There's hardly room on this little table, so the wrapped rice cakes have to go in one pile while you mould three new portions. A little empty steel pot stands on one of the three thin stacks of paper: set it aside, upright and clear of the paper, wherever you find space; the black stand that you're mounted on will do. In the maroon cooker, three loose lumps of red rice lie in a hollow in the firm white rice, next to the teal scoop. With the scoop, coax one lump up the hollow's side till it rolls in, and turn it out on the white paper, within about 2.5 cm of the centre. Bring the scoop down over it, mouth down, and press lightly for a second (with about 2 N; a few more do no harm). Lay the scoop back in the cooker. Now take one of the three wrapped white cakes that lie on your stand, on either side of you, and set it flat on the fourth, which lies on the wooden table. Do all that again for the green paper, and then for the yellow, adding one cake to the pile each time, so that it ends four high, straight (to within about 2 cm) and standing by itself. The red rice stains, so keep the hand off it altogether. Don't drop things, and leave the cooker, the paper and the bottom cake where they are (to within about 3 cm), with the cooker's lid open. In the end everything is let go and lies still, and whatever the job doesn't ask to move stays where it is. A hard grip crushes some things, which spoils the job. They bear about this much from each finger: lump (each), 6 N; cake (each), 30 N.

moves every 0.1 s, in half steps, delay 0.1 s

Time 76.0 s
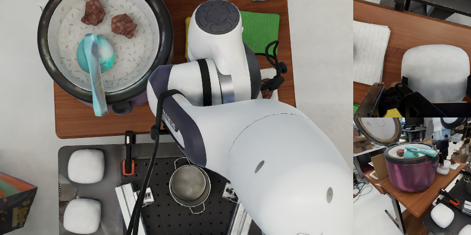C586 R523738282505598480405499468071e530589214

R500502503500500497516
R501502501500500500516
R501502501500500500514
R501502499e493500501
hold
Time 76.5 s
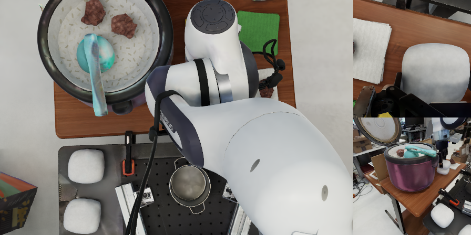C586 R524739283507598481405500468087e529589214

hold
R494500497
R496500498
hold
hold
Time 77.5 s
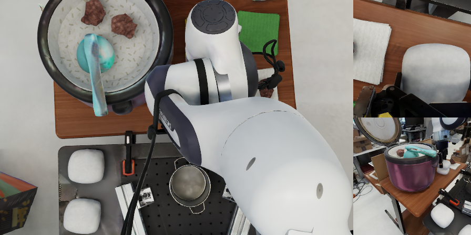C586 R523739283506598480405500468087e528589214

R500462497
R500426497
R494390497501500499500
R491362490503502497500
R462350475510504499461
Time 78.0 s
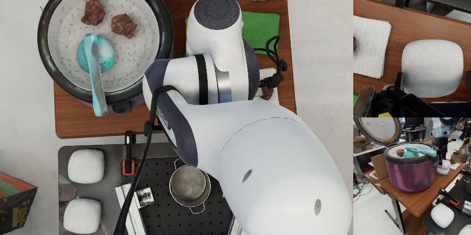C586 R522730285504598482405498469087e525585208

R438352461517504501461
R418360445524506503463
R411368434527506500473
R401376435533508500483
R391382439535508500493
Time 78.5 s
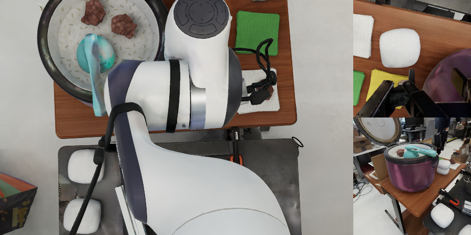C586 R505706283498600496404497472047e514576186

R404406441534508499500
R415424450533508500500
R416436460533508500500
R447460465523510498500
R452470465523510498500
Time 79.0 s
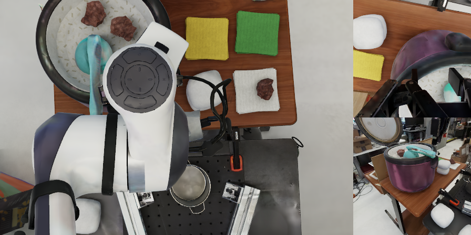C586 R485690277494599515403498474047e504574162

R451478466523512498500
R446480467523512501500
R451482466521510500500
R470488473514508498500
R480498475513508496500
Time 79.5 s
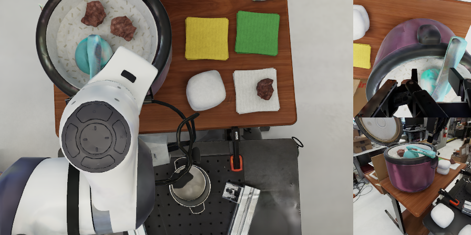C586 R474686273492596527403498477047e502576151

R485506481511508498500
R484512482511508498500
R487514482509508498500
R488512484509508498500
R489512485506506497500
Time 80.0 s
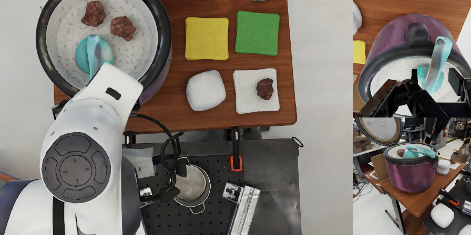C586 R470687272491594533402498479047e501577147

R489510485506506497500
R488510484506506497500
R492510485506506497500
R498508486503506497500
R505508488503504497500
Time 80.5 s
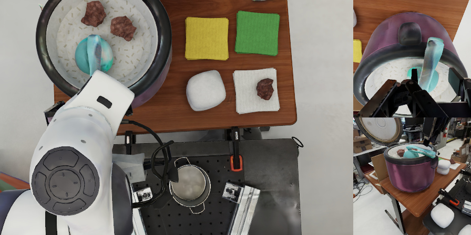C586 R467688271491593536402498480047e501577147

R506506489
R508504490
R506504489
R505504490
R505502493
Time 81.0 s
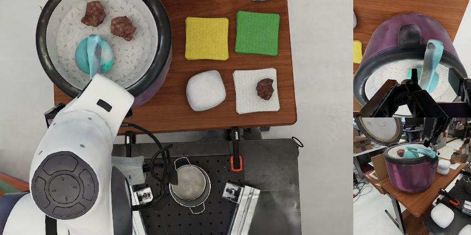C586 R467688270492593536402499481047e501577146

R504500496
R506500500
R503500503
hold
hold
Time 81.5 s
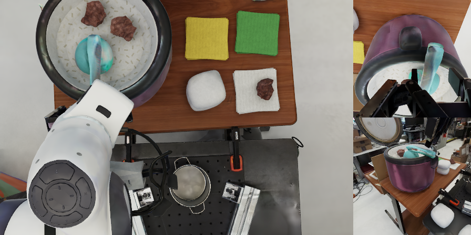C586 R468688269493593537402500482047e500578144

hold
hold
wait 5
R494502497498508510500
R492504494497516521500
R489518491497518524500
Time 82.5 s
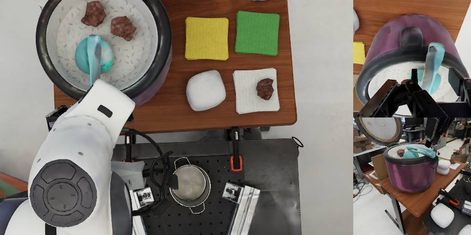C586 R468688270491592537401497485047e500578145

R488532489497516521500
R488542487496508514500
R488544487497504508500
R489538488497502506500
R492528491
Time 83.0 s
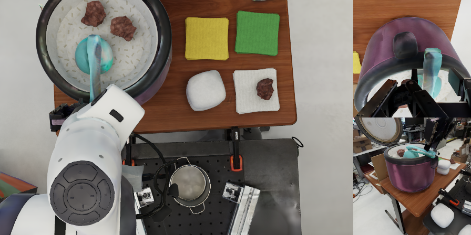C586 R467693269487592537401489491047e502576150

R492524491
R491522490
R491522490
R491522487
R491524487
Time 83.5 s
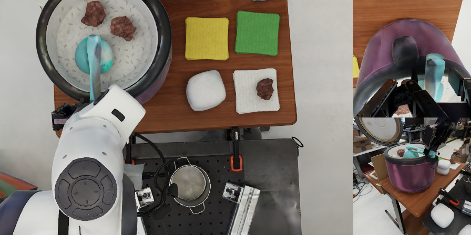C586 R466696270486592537401489492047e502575154

R492518488
R492514488
R492510488499500501460
R492506488500500503460
R493504490500500503460
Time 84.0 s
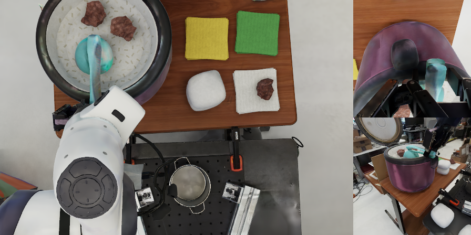C586 R466698269486592537401488492035e502575156

R493504490500500503465
R495502483499500501474
R495502483499500501475
R495502483499498501475
R495502483
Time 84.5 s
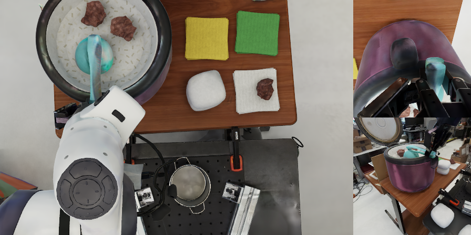C586 R466698270486592538401488492025e502575156

R495502483
R497502484
R498502483
R501502486
R503502489
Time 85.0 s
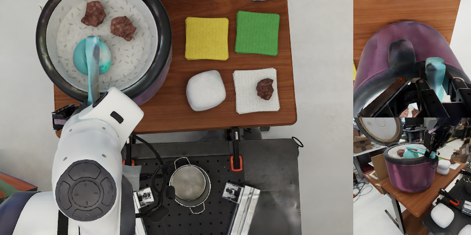C586 R465698269485592537401487492025e502575156

R506502492
R506502495
R504502496
R504502499
hold
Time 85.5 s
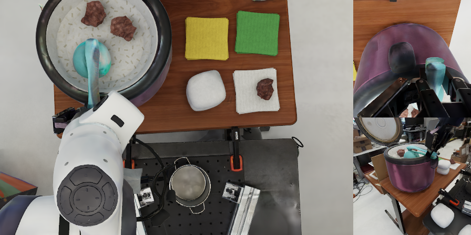C586 R465698268485591537401487491025e503575154

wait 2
R500470500496504501490
R497440500494506503490
R497408511491514508490
R496384525489520512490
R501388543486530518490
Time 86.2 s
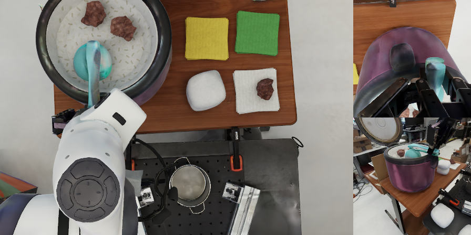C586 R465691266483593532401484496025e503576149

R508406557482536522490
R515426567478542523490
R517440576473544524490
R518448583470544527490
R518452589470544527490
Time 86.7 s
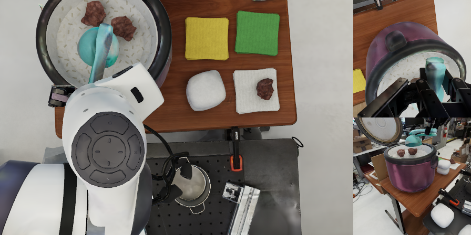C586 R468677273476594524407471520025e503577148

R518458592470542527490
R517462587473538524490
R513468580476532521490
R507478561484522515490
R506480554487520512490
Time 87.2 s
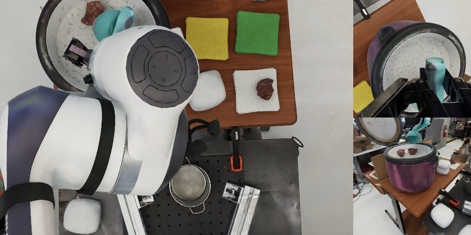C586 R472671283467593515417463543025e505574158

R504482550490518509490
R507480547490518509490
R509480546490518509490
R510482544491518508490
R510484544491516508490
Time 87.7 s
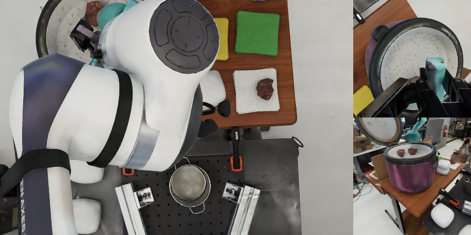C586 R473669287463592513423462551025e506574164

R509484543491516508490
R508486541491514508490
R507488537494512505490
R505490533496510504490
R503492530497508503490
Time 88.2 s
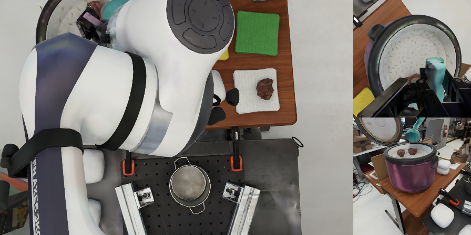C586 R474668289461591512426461555025e507574167

R503492527497508503490
R504492526497508503490
R503492524499508501490
R503494521
R501498516
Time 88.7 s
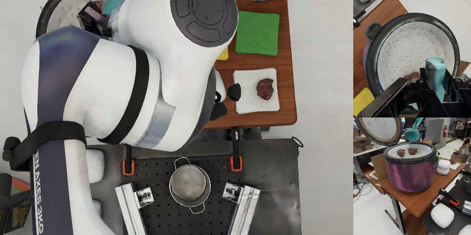C586 R474667291460591512428461557025e507574168

R500502508
hold
hold
hold
R503500497
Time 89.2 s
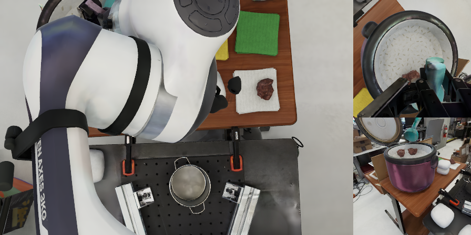C586 R474667293460591512429461558025e507574170

R504500499
R506500497
R504498499
R504498499
hold
hold
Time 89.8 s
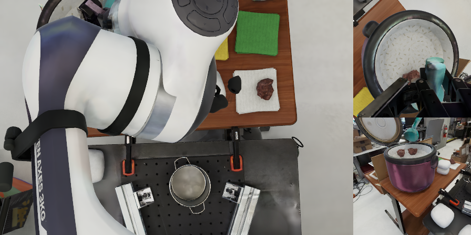C586 R474667293461591512428461558025e507574170

hold
R513518499500490497490
R524540500500480494490
R524562500500480494490
R518578500500484497490
R507576499498490504490
R497568500497494508490
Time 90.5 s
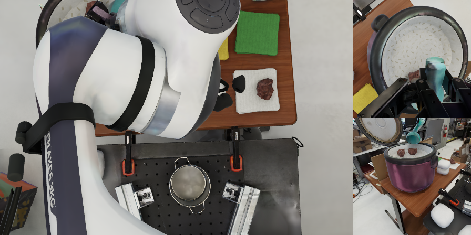C586 R478674292463592508423464553025e508574173

R486544496494498514490
R479522495492500521490
R474508492490502525490
R472500487489500526490
R471498486486500529490
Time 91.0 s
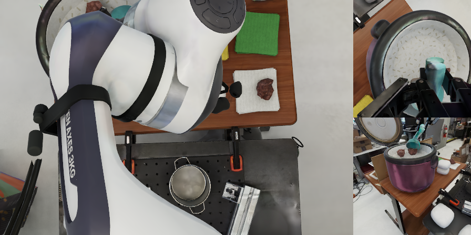C586 R475679290456590504427461556025e510574177

R468496486486500529490
R468496488484500530490
R468496491484500530490
R468498491486500532490
R469498493486502532490
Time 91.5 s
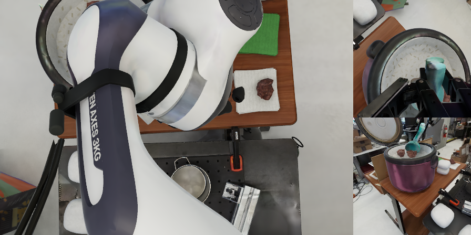C586 R471678287444583497434457562025e511574179

R469498493486502532490
R471498491486502532490
R469498493487502530490
R468498491487502528490
R465498488490504525490
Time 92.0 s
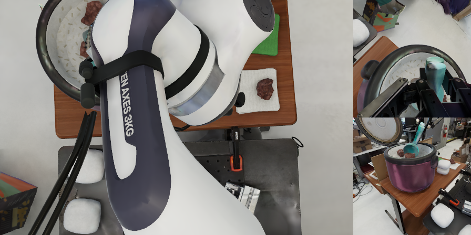C586 R467677284432573492443454568025e512574181

R460500485492506521490
R457502479496508517490
R455504474496508514490
R452506468498510510490
R452504465500510508490
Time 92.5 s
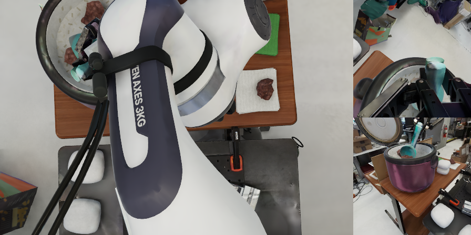C586 R461677281426566491450453572025e512574181

R462500470501510507490
R472498474501508507490
R484494482500508508490
R491492487498506513490
R499490493492506521490
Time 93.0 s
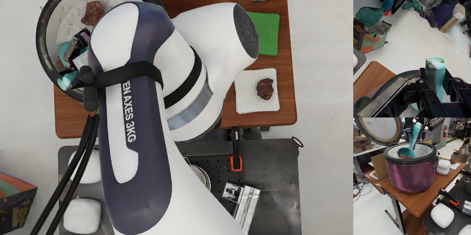C586 R457676278423564493454452574025e511574179

R510486496489504529490
R524488505484504542490
R535494515480502550490
R540502526477502555490
R541510533477500558490
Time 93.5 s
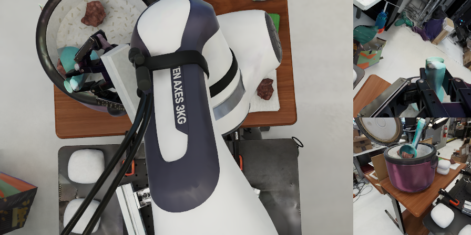C586 R462674277413547489464452580025e515576185

R538516539476500560490
R536518540477502561490
R539522540478506560490
R543522539480512558490
R546514534483518556490
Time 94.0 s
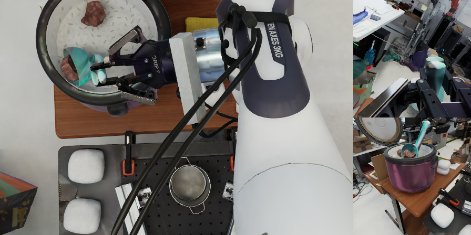C586 R470676280402515486481457588025e526582202

R548506532485524552490
R538474525493528534490
R528446516499532514490
R515422505504534499490
R507406493505534490490
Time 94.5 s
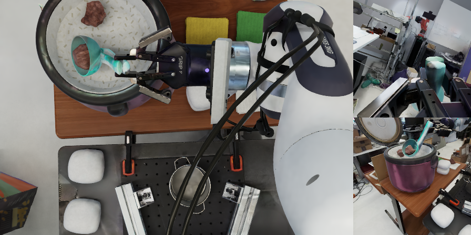C586 R478673285400495501503460592025e532586207

R501426486503528489490
R499456484502520490490
R498484489499516493490
R499502496497512497490
R501510501497512500490
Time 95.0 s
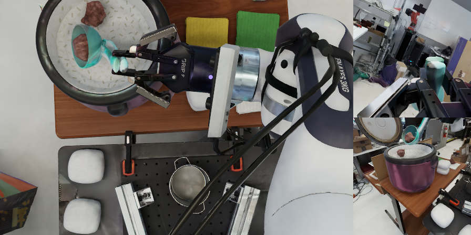C586 R478663283400500508507457590025e527579195

R501510504496510501490
R500506503497508500490
hold
R496498501
R496496501
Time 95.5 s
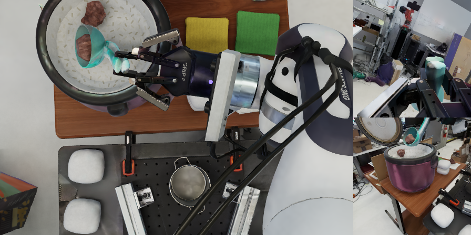C586 R479664283401499513512459590025e526578194

R494496500
hold
hold
hold
hold
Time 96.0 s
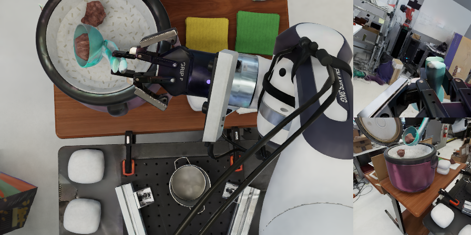C586 R478664283401500512511458590025e526578193

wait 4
R531502507501502501490
R560502513
R584502519506504500490
R599500521506502500490
R605500521507500502490
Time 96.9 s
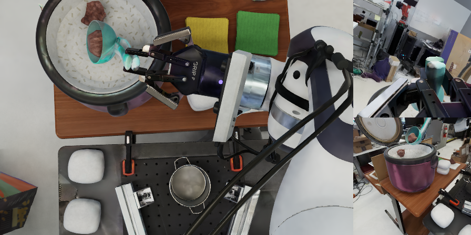C586 R487664285402502518515457589025e527578194

R602500518508498503490
R602502518508496503490
R602504518508496503490
R600504518508496503490
R602506518510496505490
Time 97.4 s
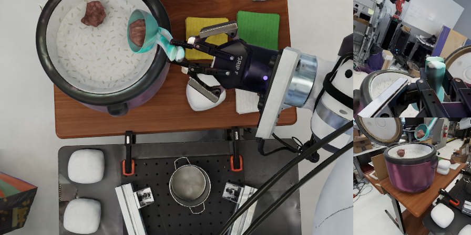C586 R505663289403502522519455587025e533580196

R604506517510496505490
R603506515510496505490
R603508515510496502490
R604508514510496502490
R601508514510494502490
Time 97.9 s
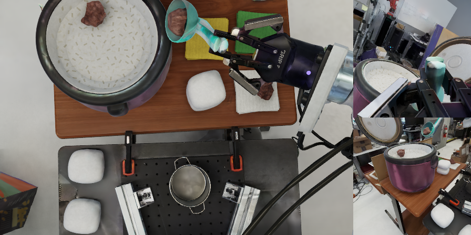C586 R522663294404502526522452585025e540584200

R604508514510494502490
R605510515510494502490
R604512514510494502490
R606512513508496503490
R606514513508496503490
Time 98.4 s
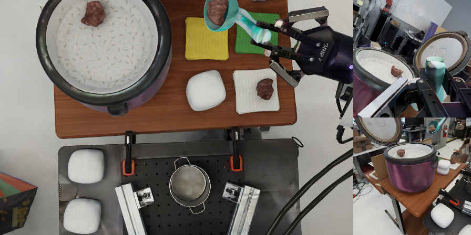C586 R539663298404502529524449582025e547589203

R604514511508494503490e560560540
R606514510508494503490e562564541
R606516513507494502490
R603518515507496502490
R598528516507496502490
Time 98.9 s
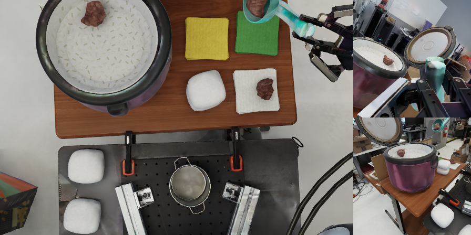C586 R557663301405502532526445579025e555596208

R600538515507496502490
R594544512506496503490
R582564510506496503490
R569582505506496500490
R554586503506496500490
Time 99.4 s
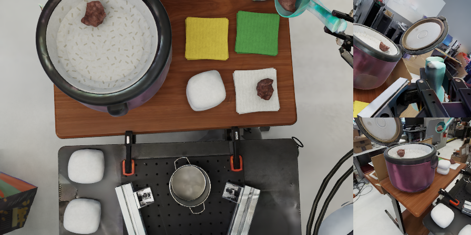C586 R571670305406503535527443578025e563605212

R538596498507494499490
R527604494507494496490
R520604493507494496490
R516610491506494495490
R515614489506494492490
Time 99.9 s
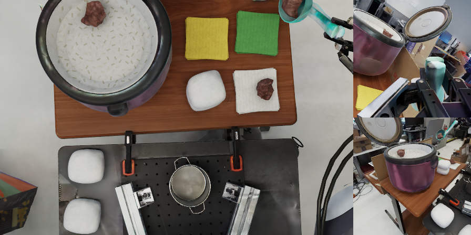C586 R574685306407503535527442577025e568615216

R512610489506494492490
R510612491505494490490
R509616489505496490490
R508610490505494490490
R503610489505494490490
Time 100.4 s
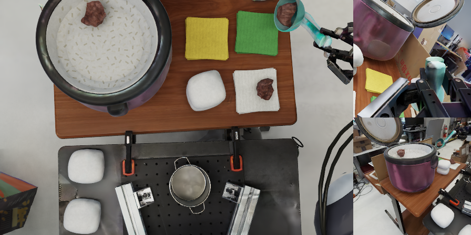C586 R575701306407507537525440576025e570622219

R503610489505494488490
R491594490504494475490
R479574489505492461490
R467550487504492451490
R454530482504492445490
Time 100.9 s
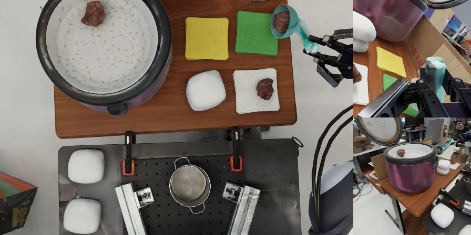C586 R575716307409520537516436575025e568623221

R448518475504492442490
R442512466503492441490
R448514458511486447490
R455520449518478451490
R466526444523472457490
